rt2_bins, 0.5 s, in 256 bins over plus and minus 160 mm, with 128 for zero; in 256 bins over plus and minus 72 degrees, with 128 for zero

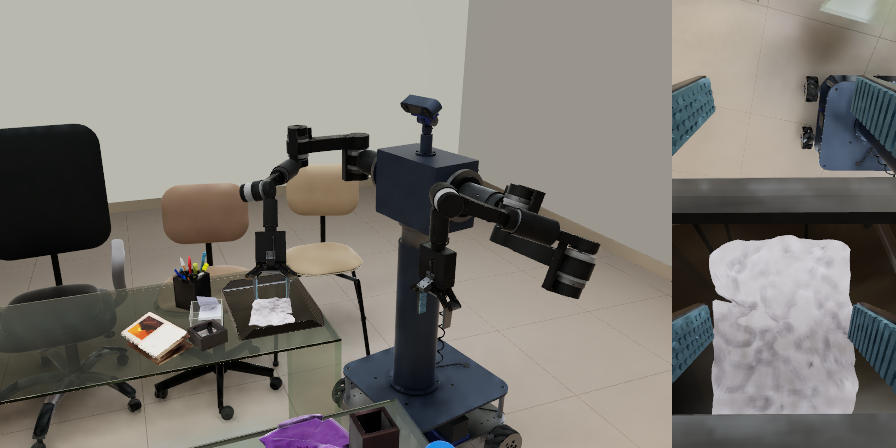R 637 21 44, 27 51 -82, 89 -46 0, 84. L 370 437 92, 0 0 -100, 2 -100 0, 84. Base. Camera 1313 1463 860, -50 -80 -34, -85 53 0

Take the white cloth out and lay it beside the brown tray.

0 132 135 116 128 128 128 0 128 128 128 128 128 128 0 128 128 128
